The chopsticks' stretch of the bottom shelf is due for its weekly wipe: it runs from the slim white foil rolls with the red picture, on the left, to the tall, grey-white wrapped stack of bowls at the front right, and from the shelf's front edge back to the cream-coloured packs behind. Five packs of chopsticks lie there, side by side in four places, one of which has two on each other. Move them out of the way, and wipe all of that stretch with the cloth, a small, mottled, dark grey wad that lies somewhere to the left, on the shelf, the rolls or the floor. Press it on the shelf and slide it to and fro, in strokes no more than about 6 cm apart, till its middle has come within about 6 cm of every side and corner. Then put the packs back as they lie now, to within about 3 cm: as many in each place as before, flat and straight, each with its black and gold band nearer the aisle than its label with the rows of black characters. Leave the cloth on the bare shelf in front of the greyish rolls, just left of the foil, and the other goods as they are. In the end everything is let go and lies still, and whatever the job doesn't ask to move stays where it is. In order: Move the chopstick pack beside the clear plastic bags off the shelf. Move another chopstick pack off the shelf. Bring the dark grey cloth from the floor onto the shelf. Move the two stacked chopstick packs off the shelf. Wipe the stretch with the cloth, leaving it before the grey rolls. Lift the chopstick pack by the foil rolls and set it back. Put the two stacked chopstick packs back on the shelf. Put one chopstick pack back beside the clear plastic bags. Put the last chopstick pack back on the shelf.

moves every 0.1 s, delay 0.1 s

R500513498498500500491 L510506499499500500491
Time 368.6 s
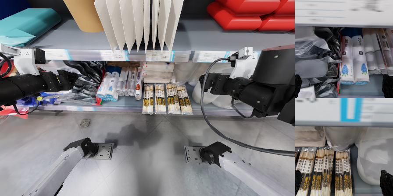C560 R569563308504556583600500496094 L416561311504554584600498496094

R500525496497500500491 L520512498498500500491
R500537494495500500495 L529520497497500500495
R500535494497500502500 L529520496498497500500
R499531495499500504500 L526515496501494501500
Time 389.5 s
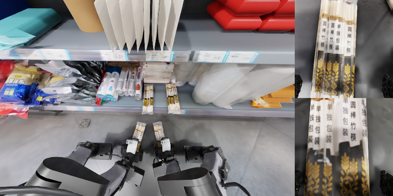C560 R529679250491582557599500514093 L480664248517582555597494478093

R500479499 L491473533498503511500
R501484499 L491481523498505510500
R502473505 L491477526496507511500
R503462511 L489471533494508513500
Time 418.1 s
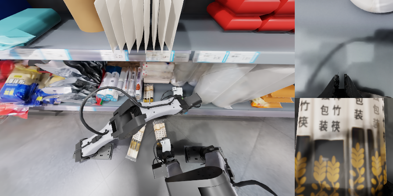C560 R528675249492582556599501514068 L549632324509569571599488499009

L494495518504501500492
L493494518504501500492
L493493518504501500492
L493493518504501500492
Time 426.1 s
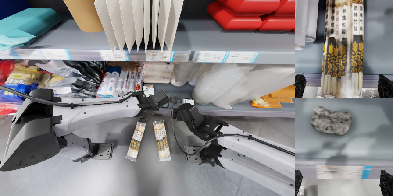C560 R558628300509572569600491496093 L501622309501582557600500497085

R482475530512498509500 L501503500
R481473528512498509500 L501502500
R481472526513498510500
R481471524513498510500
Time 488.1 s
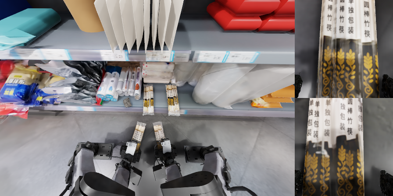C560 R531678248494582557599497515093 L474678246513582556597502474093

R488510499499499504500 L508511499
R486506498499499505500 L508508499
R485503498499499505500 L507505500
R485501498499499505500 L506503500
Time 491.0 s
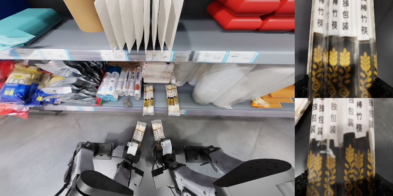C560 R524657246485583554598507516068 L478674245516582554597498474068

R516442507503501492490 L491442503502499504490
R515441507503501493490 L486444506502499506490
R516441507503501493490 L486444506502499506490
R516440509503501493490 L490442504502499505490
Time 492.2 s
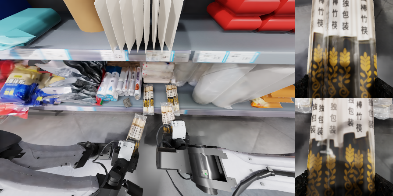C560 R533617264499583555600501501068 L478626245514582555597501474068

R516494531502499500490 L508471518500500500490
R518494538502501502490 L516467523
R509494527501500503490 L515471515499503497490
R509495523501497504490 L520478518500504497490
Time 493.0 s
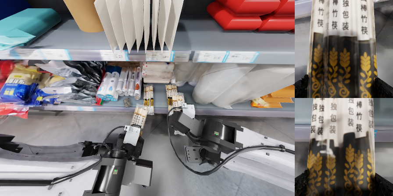C560 R550617283509583555600494492068 L483618260507583556597507477068

R511495523502493506490 L541490523499504493490
R518494529503495507490 L546489530499502492490
R509493523504494507490 L540489523500503491490
R505492526504492507490 L541488523500502491490
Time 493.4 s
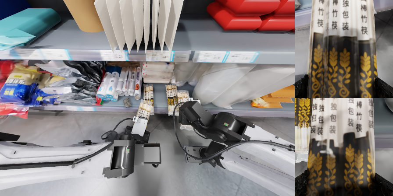C560 R560618289511585552599493490068 L490618268506583555597509477068

R505492530505491508490 L543488526500500491490
R513492537506494508490 L547488534500497491490
R505492531507493507490 L540488526501498490490
R499494535507490507490 L539488526501499490490
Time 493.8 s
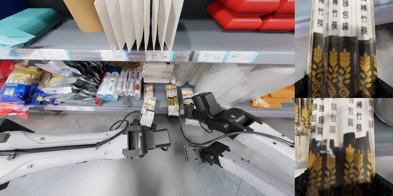C560 R569618295511586550599494489068 L498619277504584555597509479068

R497495541507490507490 L540487528501498490490
R503496549508492507490 L544487536501496491490
R498489543510493507490 L538487529502497490490
R490488543513492508490 L537488528502497491490
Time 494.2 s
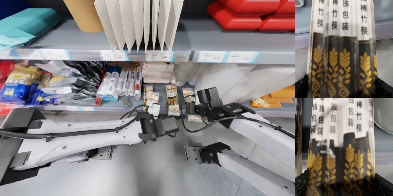C560 R574624301510589545599493492068 L505619285502584555598509483068

R486490543515493508490 L537488530502497491490
R487498544515494507490 L542488538502495491490
R489495538514496507490 L532489530501496492490
R489495532514496507490 L528491531501496493490
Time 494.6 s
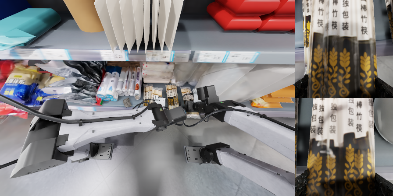C560 R574628307507588546600494495068 L514619295501583555599506488068

R489496526513497507490 L526493532501496494490
R490501523511497506490 L529496540501494494490
R490498520510497506490 L522495530501496495490
R490497520510497506490 L516505525501497495490
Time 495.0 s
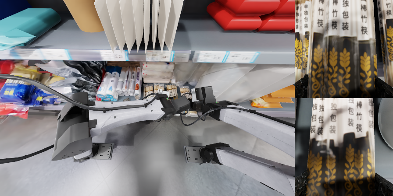C560 R574632310507587548600495496068 L520621305499583555600505494068

R490497520511498506490 L513513521501499496490
R490498519510498506490 L515513519501499495490
R491500518510498506490 L517515519502500493490
R491501517509498506490 L520510516503500491490
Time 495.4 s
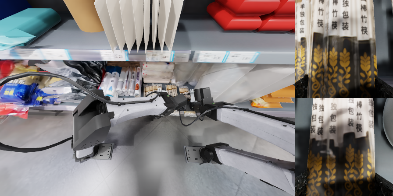C560 R574635311506587550600495496068 L518628310493584553599510497068

R491499514508498506490 L522502513504501489490
R491500512507498506490 L519506510504501491490
R492500509506498506490 L515509509503500492490
R492501509505498506490 L513512509503500493490
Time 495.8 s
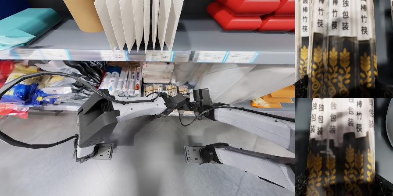C560 R574636313506585553600495496068 L520631312496584554600507496068

R492500508504498505490 L512508508502500493490
R492499507504498505490 L512506508503500493490
R492499505504498505490 L513504508503500492490
R492499504503498505490 L512506508503500493490
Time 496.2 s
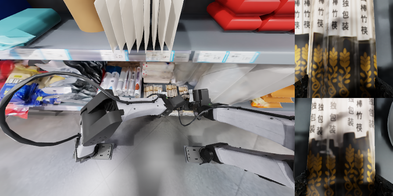C560 R574637314506584554600496496068 L520635312496584554600507496068

R492499504503498505490 L512507508502500494490
R492499504503498505490 L512507508502500494490
R492499504503498505490 L510506507502500494490
R492499504503498505490 L509505505501500495490
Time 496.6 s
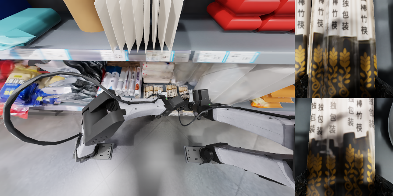C560 R574638315506584554600496496068 L521637313497583555600506496068

R492499504503497505490 L508504504501500495490
R493498504502498505490 L508504503500500496490
R494498503502498504490 L508504503500500496490
R495498503502499503490 L507504504500500496490
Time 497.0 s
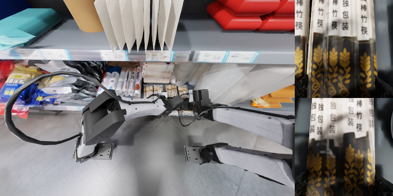C560 R573638315503584555600498497068 L522637313498583556600505496068

R497498503 L507503503500500496490
R499497503 L505503501500500497490
R500498503 L503502499
R500498502 L502501498
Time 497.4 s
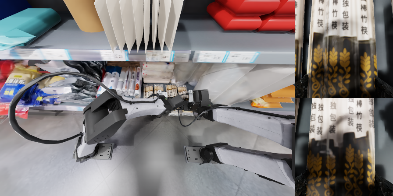C560 R572638315501583555600500498068 L523638315500582557600502497068

R500498502 L501501498
R500498502 L501501498
R500498502 L501501498
R501498502 L501501498
R501498502
R501498502
R501498502
R501498502
R501498502
R501498501
R500498501
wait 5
R500499501501499500514 L499500500499500500514
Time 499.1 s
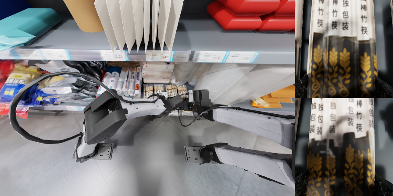C560 R572638315501583555600500498068 L523638315500582557600502497068

R500499501501499500511 L499500500499500500511
R500499501500499500510 L500500499499500500510
L499498501
R500501497 L498498501
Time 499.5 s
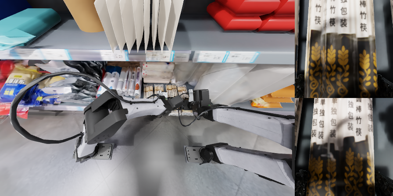C560 R572637316501582557600501498079 L524638314501583555600501496079

R501501498 L498498502
R501501498 L499498502
R501501498 L499498501
R500492496 L500489501
R500482495 L502479500
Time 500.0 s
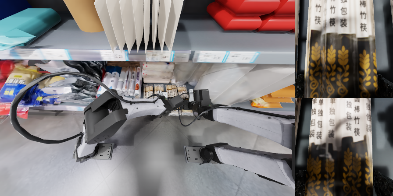C560 R572637316501582557600500498079 L524638314501583555600501496079

R501465493 L502467498
R501454492 L502454498
R501454479501500499500 L499440491505500498500
R501459466501500499500 L494428483508500497500
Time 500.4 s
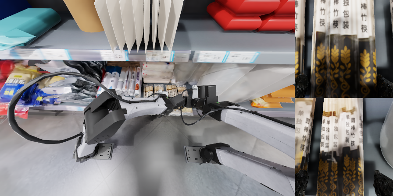C560 R572624317500579561600501498079 L523636313498584554600504496079

R501470453502501498500 L486422473513500496500
R500476449503501497500 L478423468517499496500
R501488453502503497500 L473438472517497498500
R505498459499505497500 L475451480516496499500
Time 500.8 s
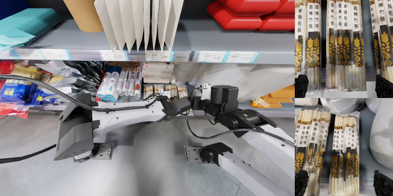C560 R570606307497570571600503501079 L521619303503580560600502493079

R508510473495506497500 L481465493512496499500
R509516483494506497500 L485474500509496499500
R509518490494505497500 L489477505507496498500
R506516492495504498500 L491477505507497497500
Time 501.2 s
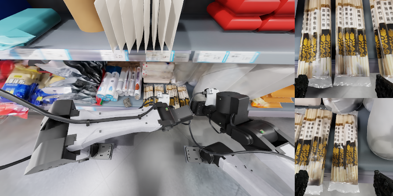C560 R570604300499569573600502500079 L518614298502575566600503494079

R505512494496503498500 L492478505506498498500
R505511495496503498500 L493478504506498497500
R504509496497502498500 L495478504505498497500
R502507497 L497485503503499498500
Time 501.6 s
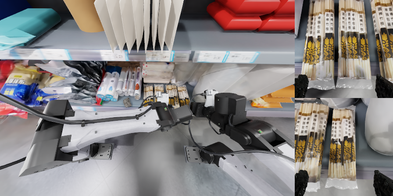C560 R571606299501571571600501498079 L517611299502573568600502495079

R501504499 L497495501
L499501500
L500502500
L500502500
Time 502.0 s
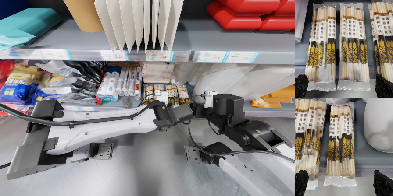C560 R572607298502571570600500497079 L516608299502571570600501496079

L501502500
L501502500
L501502500
L501502500
L501502500
L501502500
L501502500
L501502500
L501502500
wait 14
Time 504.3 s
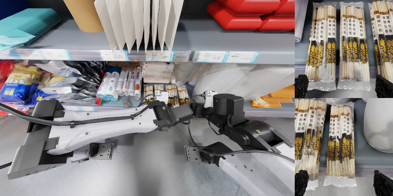C560 R572607298502571570600500497079 L516608299502572570600501496079

done
